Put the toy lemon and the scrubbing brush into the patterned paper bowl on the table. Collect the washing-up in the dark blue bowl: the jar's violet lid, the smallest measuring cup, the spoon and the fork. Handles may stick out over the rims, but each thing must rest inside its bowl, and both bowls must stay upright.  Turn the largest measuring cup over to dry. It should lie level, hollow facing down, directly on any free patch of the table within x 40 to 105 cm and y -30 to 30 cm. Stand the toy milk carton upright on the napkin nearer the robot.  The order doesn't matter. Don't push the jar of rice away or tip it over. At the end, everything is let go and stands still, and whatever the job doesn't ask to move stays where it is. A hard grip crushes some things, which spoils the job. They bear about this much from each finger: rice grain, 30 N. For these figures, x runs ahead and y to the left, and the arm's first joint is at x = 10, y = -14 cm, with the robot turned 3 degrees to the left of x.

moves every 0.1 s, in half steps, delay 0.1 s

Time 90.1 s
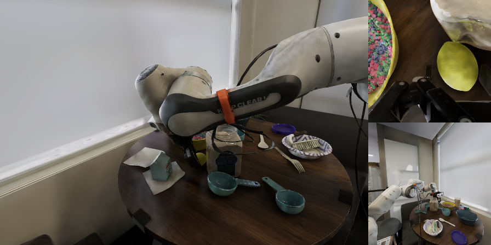C524 R503594383531591528515524404062e595523327

R508506499
R508502497
R508500497
R508500497497500505460
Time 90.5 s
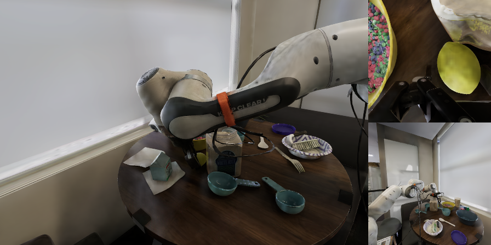C524 R503595384531591527515524404062e596523327

R508498497497500505460
R511500494496502503460
R513508490496502501460
R512516488496502499460
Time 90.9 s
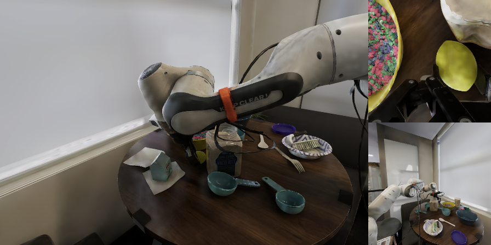C524 R503593385529592528515525404047e597521327

R508520489498500498460
R507516491498502498460
R505512493
R505510495
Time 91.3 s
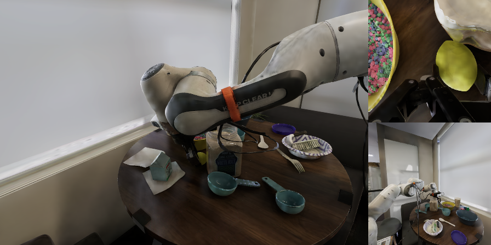C524 R504594384528592527515524404047e598520327

R505510495
R505510495
R501498492
R498488488
